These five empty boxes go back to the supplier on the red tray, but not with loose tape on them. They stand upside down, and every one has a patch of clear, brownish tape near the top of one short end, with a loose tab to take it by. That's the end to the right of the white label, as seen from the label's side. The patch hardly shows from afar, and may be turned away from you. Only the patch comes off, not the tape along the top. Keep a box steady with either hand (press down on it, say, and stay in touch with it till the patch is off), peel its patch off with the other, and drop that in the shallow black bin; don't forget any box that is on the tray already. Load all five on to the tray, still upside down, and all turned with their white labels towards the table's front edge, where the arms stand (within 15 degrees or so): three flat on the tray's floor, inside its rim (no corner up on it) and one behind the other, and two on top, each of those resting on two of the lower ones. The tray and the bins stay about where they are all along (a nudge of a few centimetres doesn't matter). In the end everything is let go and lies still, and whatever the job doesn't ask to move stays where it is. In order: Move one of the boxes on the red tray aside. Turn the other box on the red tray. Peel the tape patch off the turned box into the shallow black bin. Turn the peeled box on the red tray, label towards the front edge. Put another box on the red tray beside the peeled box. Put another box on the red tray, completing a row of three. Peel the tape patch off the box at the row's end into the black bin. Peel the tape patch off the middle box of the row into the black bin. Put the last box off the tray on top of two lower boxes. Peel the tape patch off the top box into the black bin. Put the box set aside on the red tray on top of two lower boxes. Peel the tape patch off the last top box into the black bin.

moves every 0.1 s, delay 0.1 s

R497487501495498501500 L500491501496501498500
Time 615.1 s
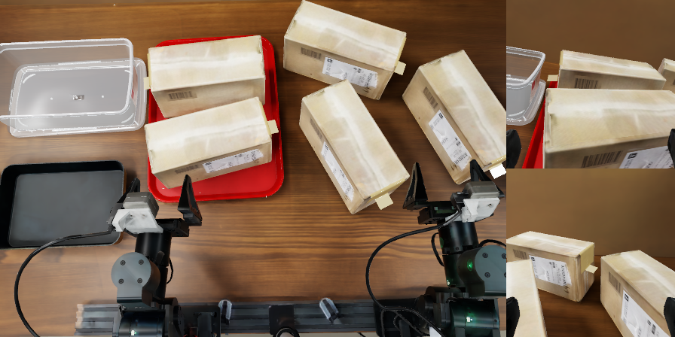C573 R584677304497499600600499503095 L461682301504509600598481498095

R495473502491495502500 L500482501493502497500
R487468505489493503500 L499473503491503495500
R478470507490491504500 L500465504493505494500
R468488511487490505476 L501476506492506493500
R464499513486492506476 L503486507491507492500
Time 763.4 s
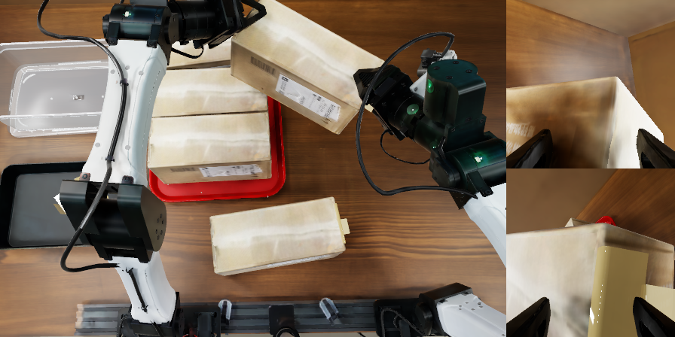C573 R549660335460554574559577476056 L502654364575550542561422485055

R441472522507476506500 L480480477500502491500
R449473515507479507500 L491480476500504491500
R448474514507479507500 L493480476500505491500
R446475515506478507500 L491481477501504492500
R438476519506476507500 L483483479501502492500
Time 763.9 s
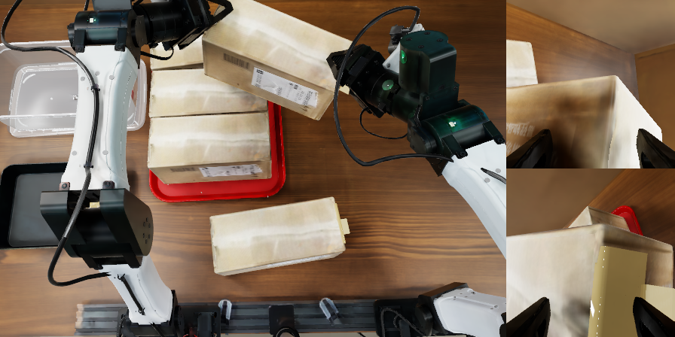C573 R537660344451554568561577483056 L487654365570550550562422492055

R446477511506478507500 L494483478501504492500
R446477510506478507500 L496483479501504492500
R444475512506478507500 L494483480501503492500
R437476514505476507500 L487484482501501492500
R444480505504477507500 L497484481501503492500
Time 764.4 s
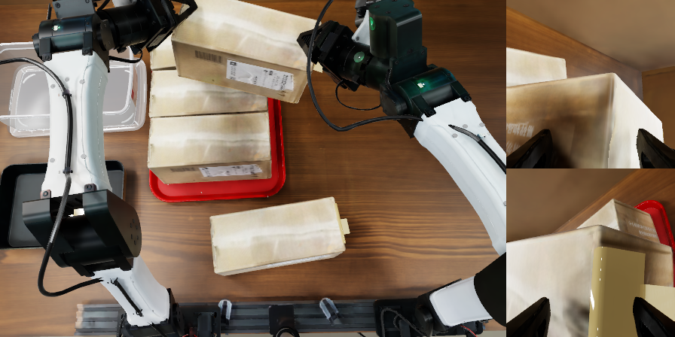C573 R525660354442554562563577491056 L472654366564551558562422499055

R444482504504478507500 L498488483500503492500
R442482507504478507500 L496490485500502492500
R435483510504476507500 L489493487500500493500
R444485502504478507500 L498493486500502493500
R454491504504483506500 L498498487500501494500
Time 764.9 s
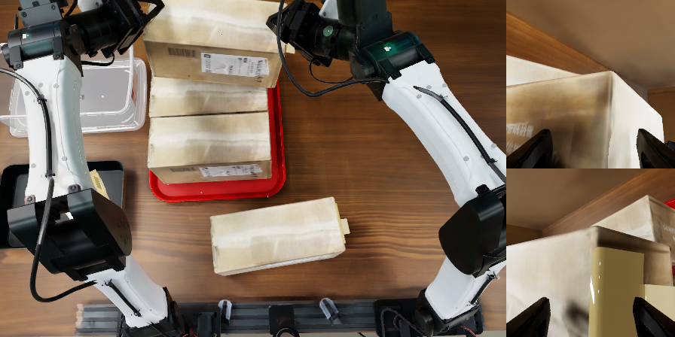C573 R513661363435554554563577499056 L458655367557550565563422505055

R461494509504486505500 L495501489500499495500
R464495508504488504500 L495501488500499495500
R472504503503490504500 L498502487501500496500
R481508499503492504500 L502504486501501497500
R486511500503493504500 L504502485502502497500
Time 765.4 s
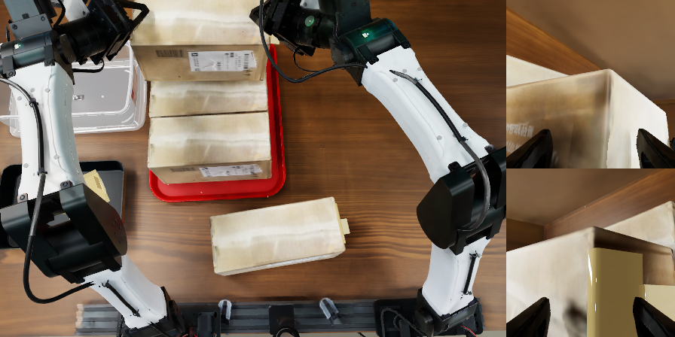C573 R506663369433552553563578504056 L452660368553550568562422509055

R490514497500494502500 L504497487501501497500
R493509497499495501500 L502492488501501498500
R498506498499496500500 L500487489501500499500
R500505500499497500500 L497487490
R502503501 L495486490501499500500
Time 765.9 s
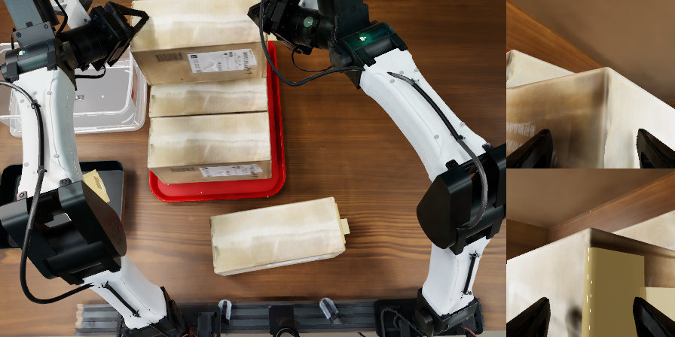C573 R506663370432549554562579506056 L451664368553551568561422511055

R503502501499498499500 L495485491
R504501500 L494486492
R504498499501497500500 L492488493502500500500
R506498497501496500500 L491491493
R506498497500496500500 L491491494
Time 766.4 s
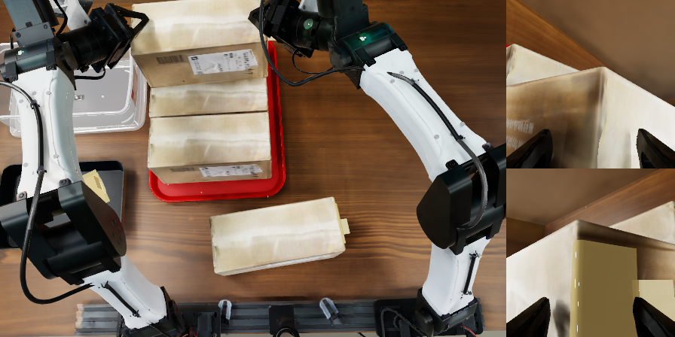C573 R506665369432552552563578504056 L450664367553552567561422513055

R506496498501497500500 L493492494
R505495499 L494493494
R505495500 L495493494
R505495500 L495493494
R505495500 L496493495
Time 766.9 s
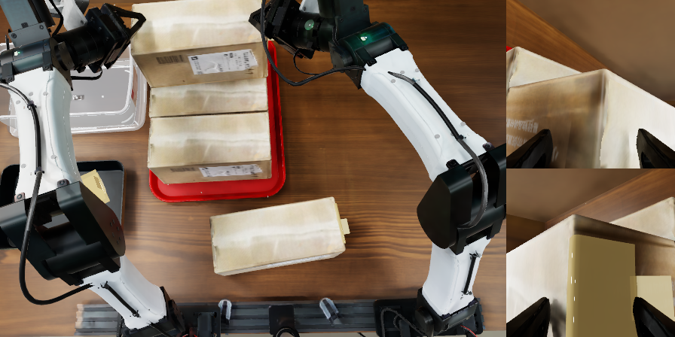C573 R506665368431552550562578504056 L449664367553552568561422512055

R505495500 L499494495
R504496501 L501494496
R503496501 L501494497
R502496501 L501494497
R501496500 L500496497
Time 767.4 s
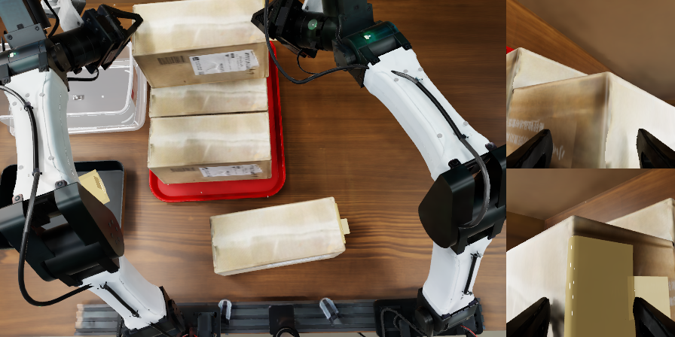C573 R507665368431552550563578506056 L448663366553551568561421511055

R500496499 L500498498
R500496499
R499497499 L500503500
L500503500
L500503500
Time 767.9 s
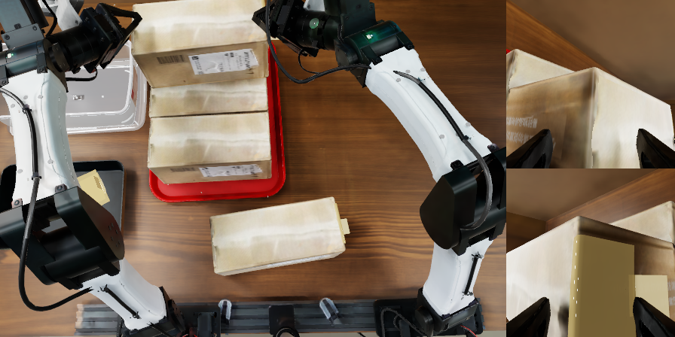C573 R508664368431552550563578507056 L448661366553550568561422510055

L500503500
L500503500
L500503500
L500503500
L500503500
L500502500
L500502500
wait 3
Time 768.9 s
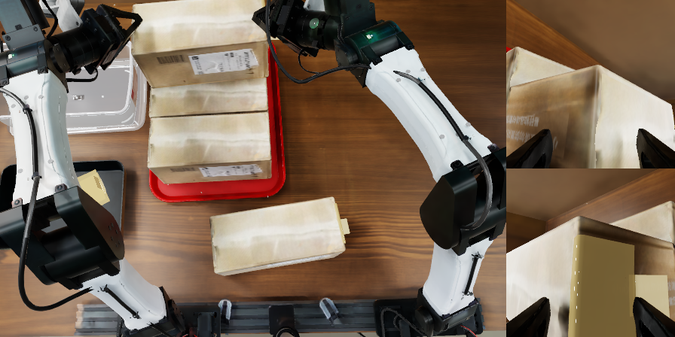C573 R508664368431552550563578507056 L449662365553551568561422511055

hold
R501492504498498504500 L503489501499500501500
R502483507497496507500 L506477502499499503500
R505472509496493512500 L509457506502499505500
R509469512496491515500 L511446510504499506500
R510480509493490514500 L525457510504499506460
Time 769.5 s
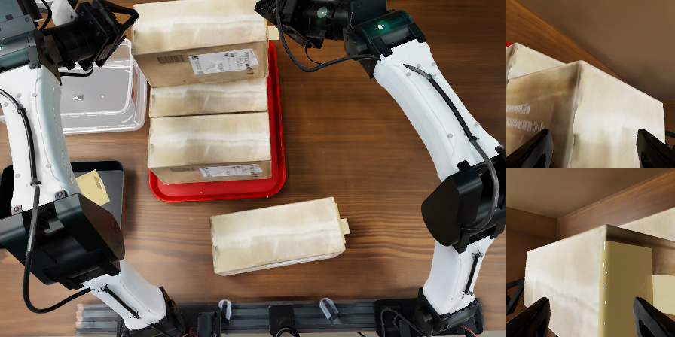C573 R509656369425547547557582508056 L449654363551553567562423514055

R507488507491489514500 L534474510504498505460
R501496505493491510500 L527494508500498503466
R502511504493491511500 L529496506500497503484
R506525504493490512500 L532497504500496504500
R507529504492492509500 L528496502500497503500
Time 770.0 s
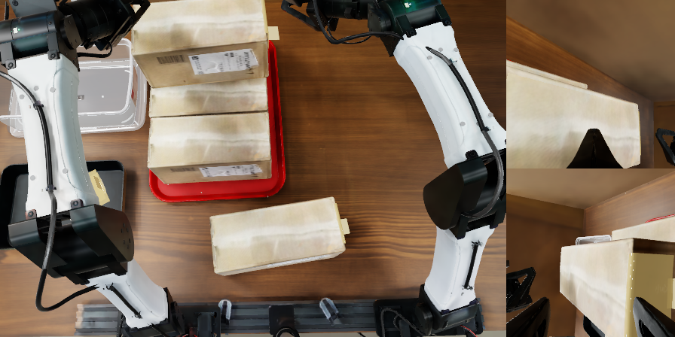C573 R513649371415536537543590510056 L460646366548554569566426512000

R510538502489492508478 L532500502501497503500
R509537502490491510478 L532504504501495504500
R510541502490490511490 L537508503500495504500
R512547502488489512500 L541510504500495504500
R511549502487489512500 L537509505500495504500
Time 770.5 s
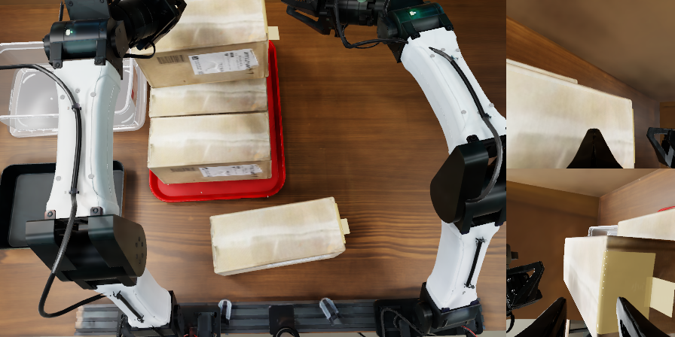C573 R518656372408526528530595510034 L475649368545556569570429512000

R509547499487490511500 L533508504500495504500
R506544498488491509500 L528505504500495504500
R504539497489492508500 L523504504500495503500
R503533498491494506500 L517502505500495503500
R498528498491496504500 L510504505501496502500
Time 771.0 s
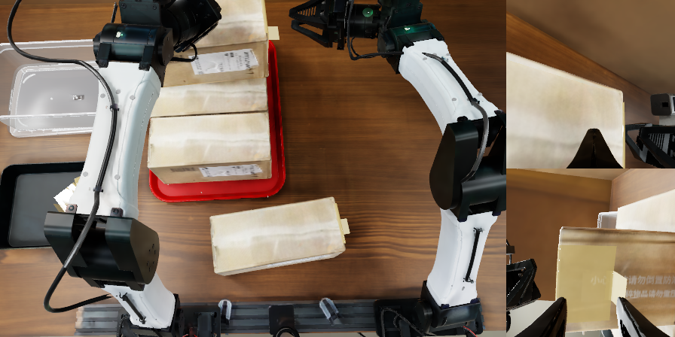C573 R520667372403516518517598507034 L488653368542559570572432514000

R494523499492497502500 L505506505501497501500
R492521500493498501500 L503508504
R490521501493498500500 L504508502
R491521501494499500500 L504504502
R488522501494498500500 L504505502
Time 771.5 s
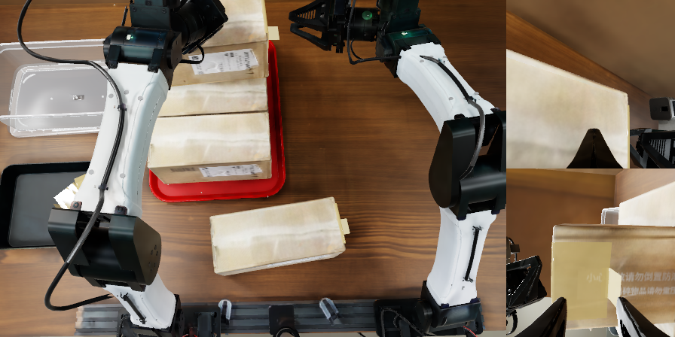C573 R520668371402513516514599504034 L489655369540559570573433515000

R487521501495499499500 L504505502
R488521502495499499500 L504506501
R491521503496500499500 L504502500
R494520505496500499500 L504498500
R496521505496501499500 L504495501
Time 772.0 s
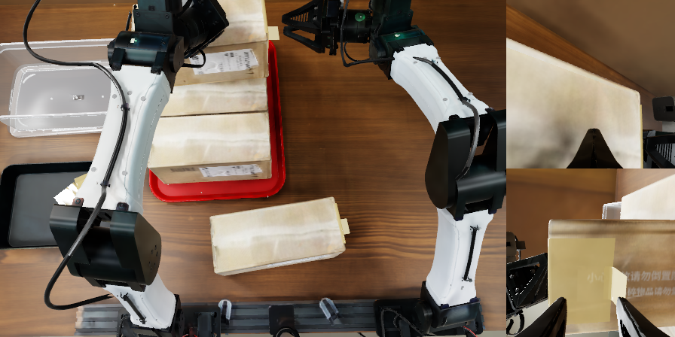C573 R517668370402513514514599503034 L489659369539560570573433516000

R496521505496501499500 L504494501
R496521505496501499500 L504494501
R496522505495500499500 L504495500
R497519504496500499500 L504496500
R498511503 L502496500
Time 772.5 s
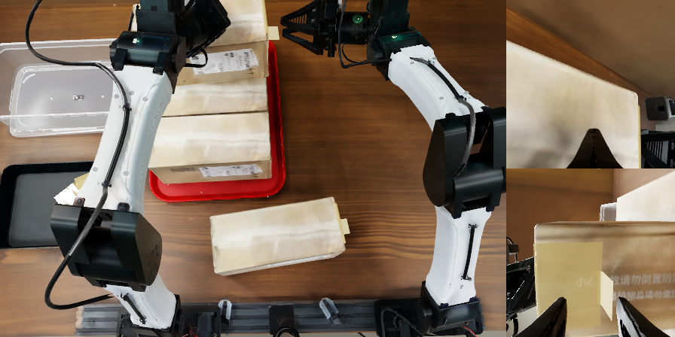C573 R516672371402514514514599501034 L489658369539559571573433516000

L501497500
R499496500 L500498500
R500495500
R500496500
R500496500
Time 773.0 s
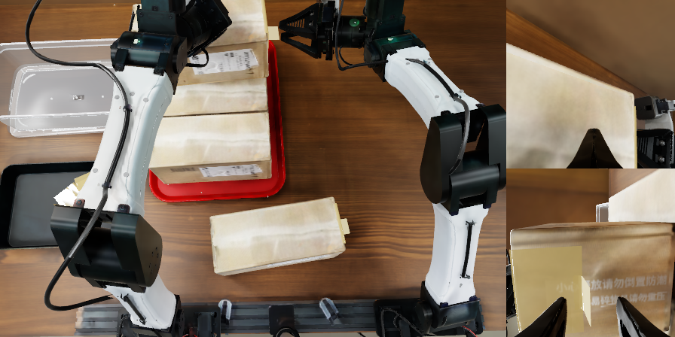C573 R516675371402515514515599499034 L490658369539559571573433516000

R500496500
R500496500
R500496500
R500496500
R500496500
R495495499 L502506500
R490495497 L504511500
R487495497 L503519498496499501500
R486495498 L500523497493498501500
R491496500501500500490 L498518498495498501500
R495496501501501500490 L498517499495499501500
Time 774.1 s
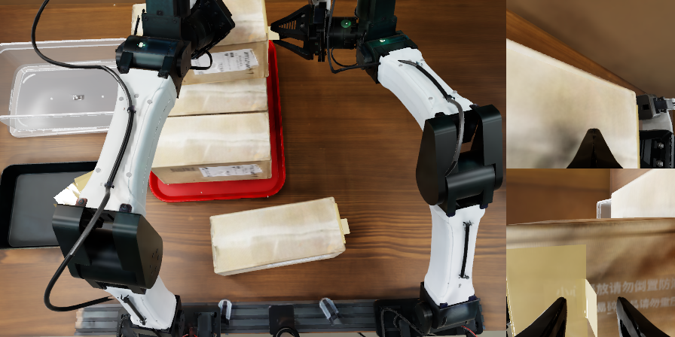C573 R511674370402515513515599499032 L491659369539558571573433515000

R499497502502501500471 L498514499496499501500
R500499502501501500475 L498512499496499501500
R500499501501501500494 L498512499496499501500
L498512500496499501500
L498512500496499501500
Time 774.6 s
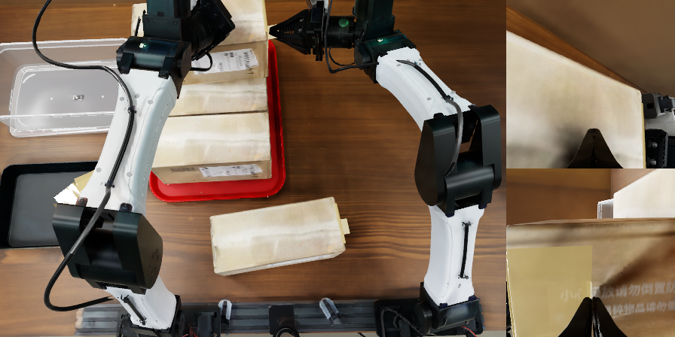C573 R511673370402515513515599499003 L491660369538559571573433516000

L499512500496499501500
R505485501502500501497 L499511500497500501500
R510471501503500501497 L499510500
R514457500504500502497 L499510500
R512457499506499502497 L499510500
R517448499507499503497 L500511500497500500500
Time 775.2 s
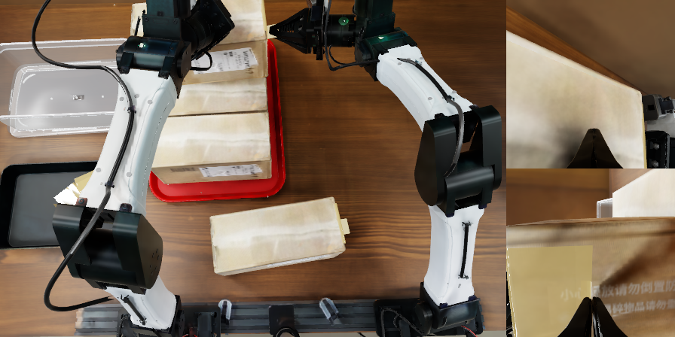C573 R511673370402516513516599497003 L490660370537559572573434517000

R520441499508499503497 L501511499497501500500
R519440497508500503497 L502511499497501500500
R519448497506500502497 L501510500
R516456495505499502497 L500510501
R513464494505498502497 L500509501
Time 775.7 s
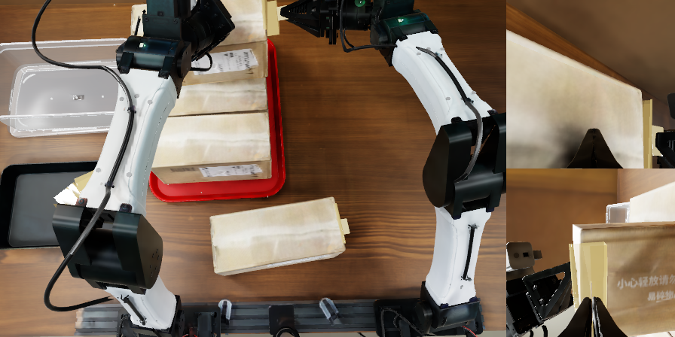C573 R516661372402515514515599498003 L490660369538560571573434517000

R512470494505498502497 L500510501
R512473494505498502497 L500510501
R512473494505498501497 L500510501
R513474495503498501497 L499509501
R514474497504498501497 L499509501
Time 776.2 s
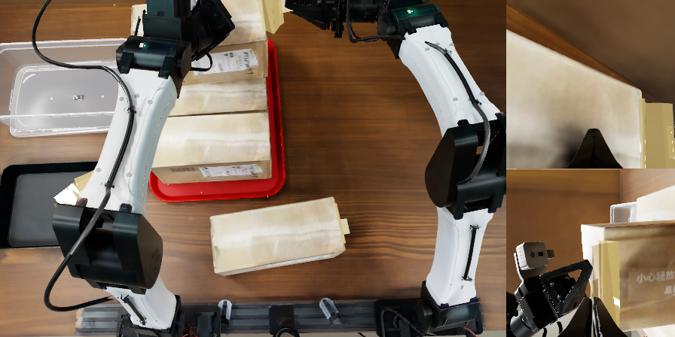C573 R518656372402515515515599496003 L490660369538560571573434517000

R514478499504498501497 L500509501
R511485499504498501497 L500509501
R508492498503498501497 L499509500
R506498498502497501497 L500509500
R506498498 L500509501
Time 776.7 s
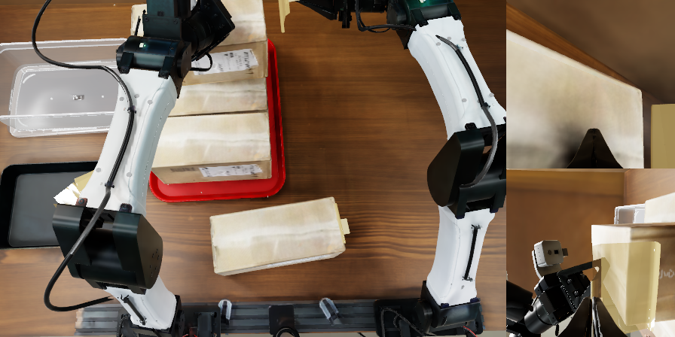C573 R520650372402515515515599498003 L490660369538560571573434517000

R506498498502498501497 L500509501
R506500499 L499509501
R504503500 L499509501
R502503499 L500509501
R500503499 L500509500
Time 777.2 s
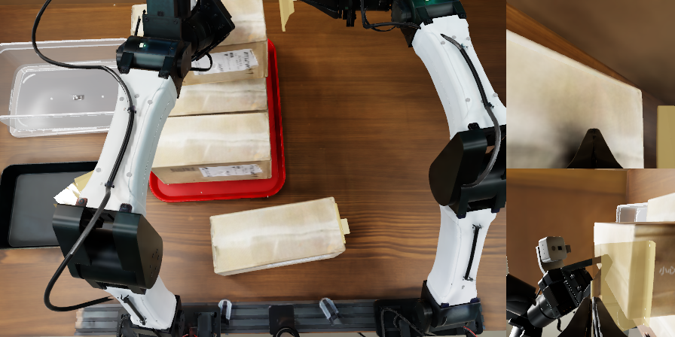C573 R521649372402514514514599501003 L490660369538560571573434517000

R499504500 L499509501
R500504500 L499509501
R500504500 L500509500
R500504500 L500509501
R500502500 L499509501
L500509501
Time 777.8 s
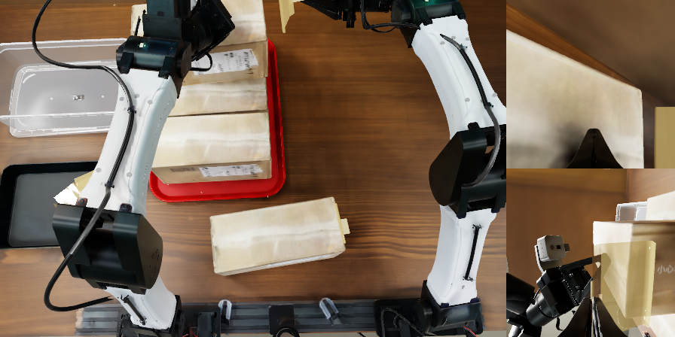C573 R521650371402514514514599500003 L490660369538560571573434517000

L500509500
L500509501
R499500500 L498494500500500500500
R498499499 L497479500503500499500
R497499498 L497469501506501498500
R497498498 L497468503505500499500
R498497498 L498466506505500499500
R493483497501500498497 L488451503508497500500
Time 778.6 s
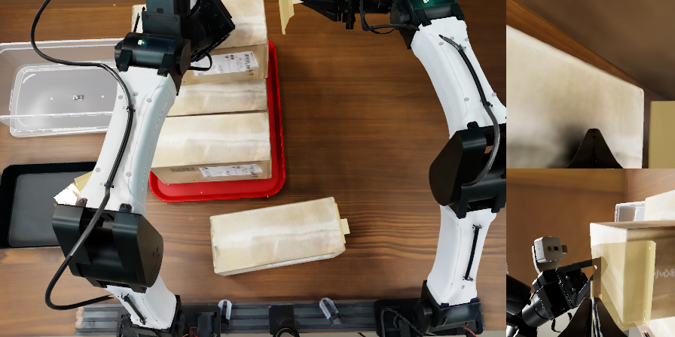C573 R521651371402514513514599500004 L491660368539562568573434519000

R488472496501501497497 L478435498512495500500
R482458493507501498497 L471437495514494500500
R476457488511501498497 L465440496517494500500
R473462483508501497497 L464443491517495499500
R478463483508502498497 L472443489517497499500
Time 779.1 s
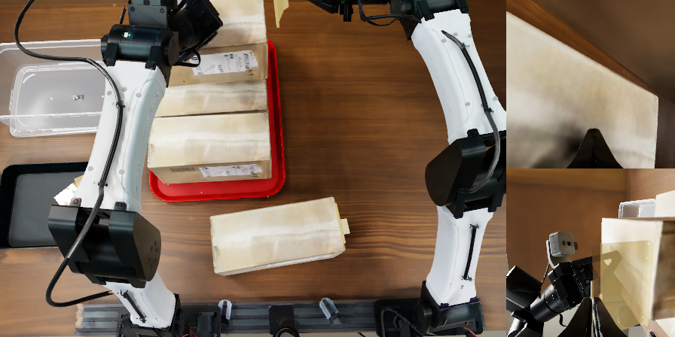C573 R517643369402517513517599499004 L484660367534566567573437526000

R476460481510502498497 L472443488517497500500
R471464477510503498497 L469444486517497500500
R464466472509503498497 L464445484517496500500
R471472476506502498497 L472444488518498500500
R473480477504503498497 L474443488518498501500
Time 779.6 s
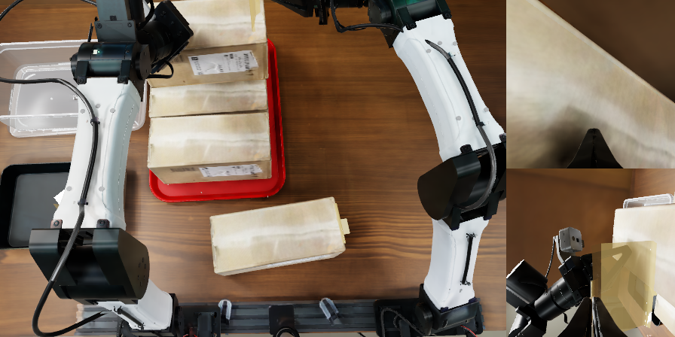C573 R505636362403519514520598507004 L471660363528566570572437530000

R472487478503504498497 L473446486517498501500
R468489476504505498497 L466447484517497501500
R474486478503504499497 L474445488517498501500
R474486477503504499497 L475445488517499502500
R473487478504504499497 L474447486517499502500
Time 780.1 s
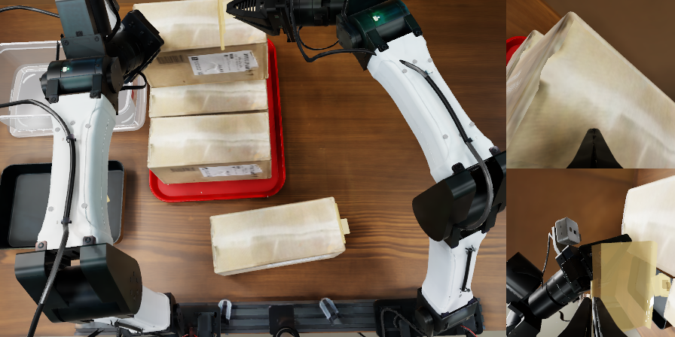C573 R493637354403521514523597510004 L459659359523564573570437533000

R470489476504505498497 L467448484517498503500
R476489479503504499497 L475447487517498503500
R476490479504504499497 L477446487518499503500
R475492480504504499497 L475448486518499503500
R472495478504505499497 L467449484517497504500
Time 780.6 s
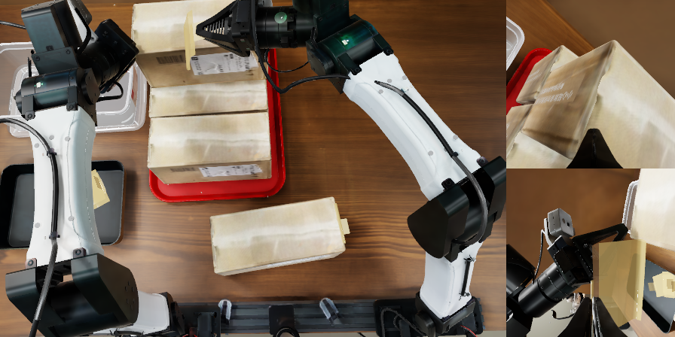C573 R481639346404524515526596513004 L448659355519563575569437535000

R478492480503504500497 L477448487516499504500
R479497481503504499497 L479448488516499505500
R479500483504505499497 L477449486517499505500
R476505482504505499497 L469450483516498505500
R480502483503504500497 L476449486516499505500
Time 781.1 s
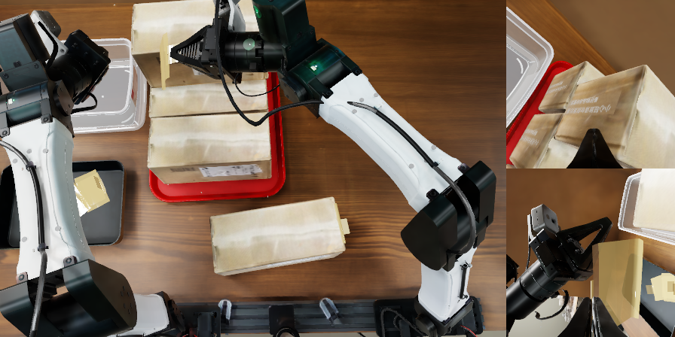C573 R470645339405526517529595516004 L436659351514562578567437538000

R481505484502504499497 L478451488516499506500
R481509487502505499497 L478453487515500506500
R477515486502505498497 L471454485515498506500
R480513487501504498497 L476453488515499506500
R478517486501503498497 L477453489515499507500
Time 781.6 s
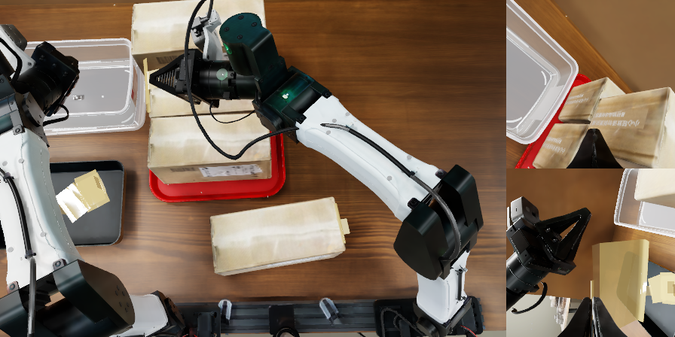C573 R461652332406527518531593519004 L424659347509560579565436541000

R476523487501504498497 L475451490515499508500
R471531484500504497497 L469451489515498508500
R474531487499504496497 L475452492515499508500
R473533487499504496497 L473451492515499509500
R473531488500505497497 L470451492515499509500
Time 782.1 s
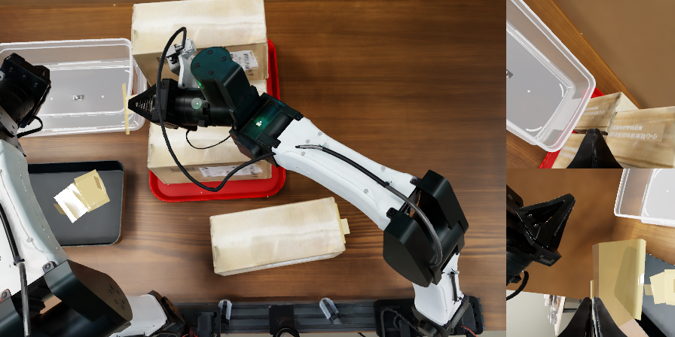C573 R451658325406528519531592522004 L413658343504558581563436543000

R469532485501505497497 L464451490515498509500
R477528488499504496497 L474451495514499509500
R475527489500504496497 L474449495514500510500
R472522489502505498497 L470447493514499511500
R468519488503505500497 L463449490514498511500
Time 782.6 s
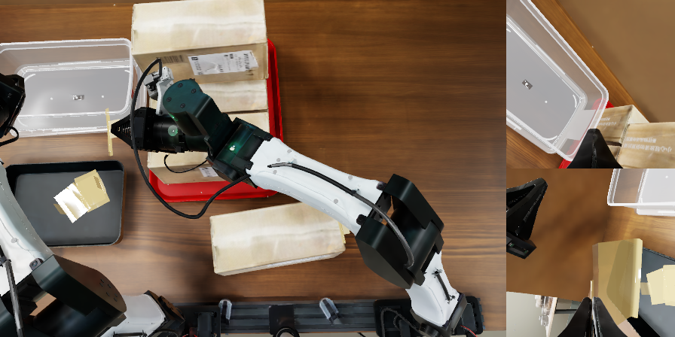C573 R442668318407530520535591524004 L402659339499557582561435545000

R464518483503504500497 L462451489514497511500
R465515484503504500497 L464452490513498511500
R466515486503505500497 L464450490513498512500
R475508493503505501497 L474449494513500512500
R475511492503504500497 L474450493512500512500
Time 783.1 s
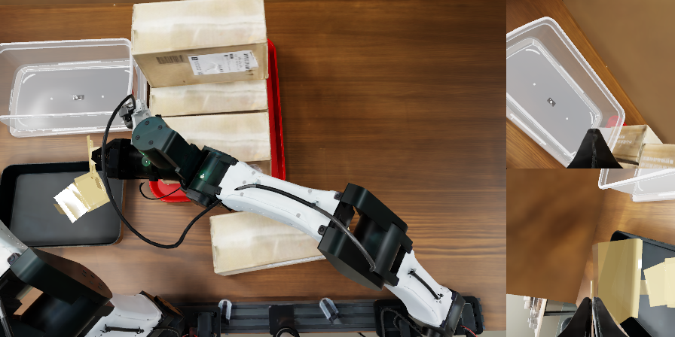C573 R430679310408533521538589526004 L387659333492555583558435548000

R472512491503504500497 L471451493512499512500
R468516487503504500497 L465453490512498512500
R475514488503503500497 L474454492511499512500
R476517488503503499497 L473453492511499512500
R474517491503504500497 L470451492511498512500
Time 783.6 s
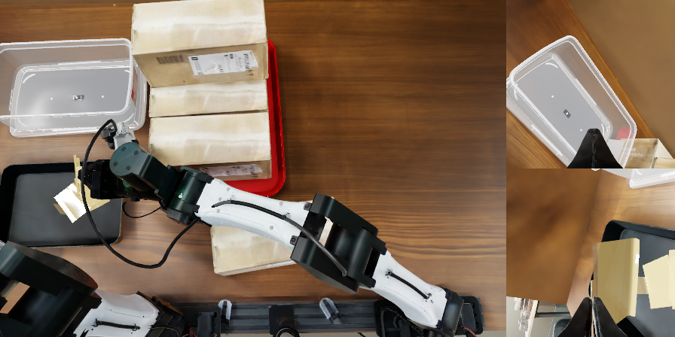C573 R421689305409535522540588527004 L376660330488554583556434550000

R471520490504504500497 L464451490511497513500
R478517490503503500497 L472453492510498512500
R479519488503503499497 L474453493510499512500
R479515491503503500497 L475451494510499513500
R479513492504503500497 L474452492510499513500
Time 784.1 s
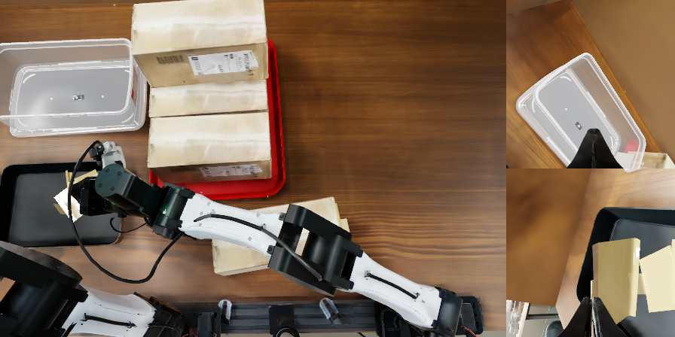C573 R412698300410536524542586528004 L366661326483553583553434553000

R482515491503503499497 L476453493509499513500
R485513492503503499497 L480452495509500513500
R487510494503503499497 L484451496509500513500
R489507496503503500497 L486451496509500512500
R491505497503502500497 L487451496509500512500
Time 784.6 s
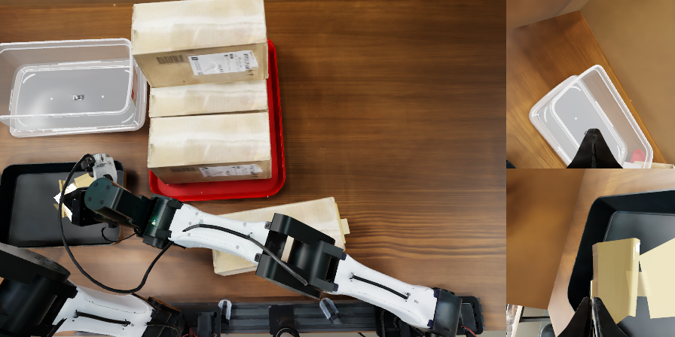C573 R407705298410537525543585529004 L359662324480552583552433554000

R491505496503502500497 L487451497509500512500
R491505496502502500497 L487452497508500512500
R491506494 L487452497508500512500
R492506494 L488452496508500512500
R493504495502502500540 L491452496508501512500
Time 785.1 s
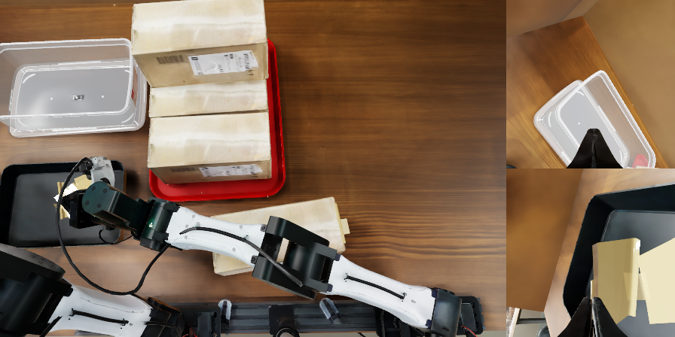C573 R405707297411537526543585530004 L355662323479552583551433554000

R494501496502502500540 L493452497508501512500
R495499497502502500528 L495452499508501512500
R496498497502502500505 L495452499508501512500
R496499497 L495452499508501512500
R496499497 L495452499508501512500
